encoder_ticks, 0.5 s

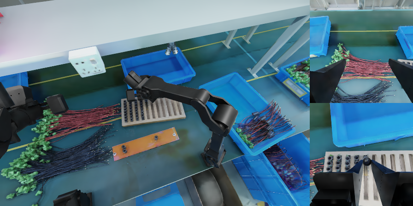R joints 37 107 83 -41 21 41, 391 -85 116, 52 -5 -85, -15 -99 -3, 14. L joints 0 71 74 -45 1 0, 353 299 282, 75 -1 -66, -1 -100 1, 86. Camera 0 -16 715, 47 -15 -87, -30 -95 0
2464,3271,2995,1579,2283,2513,14,2050,2855,2888,1540,2056,2049,86

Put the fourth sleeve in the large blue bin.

2371,3361,3151,1559,2227,2356,10,2050,2855,2888,1540,2056,2049,86
